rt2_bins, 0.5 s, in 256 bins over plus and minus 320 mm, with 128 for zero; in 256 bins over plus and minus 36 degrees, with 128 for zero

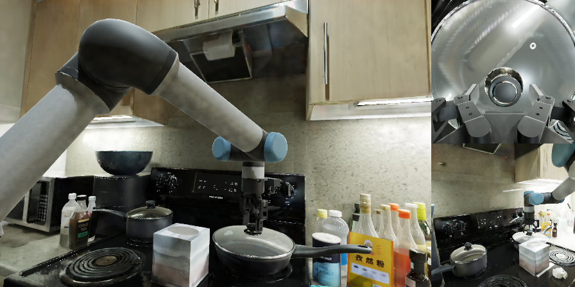R 605 -353 109, -1 0 -100, -83 -56 1, 70. Camera -123 -373 320, 98 21 8, 20 -98 3

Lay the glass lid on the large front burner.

0 128 128 128 128 127 128 254
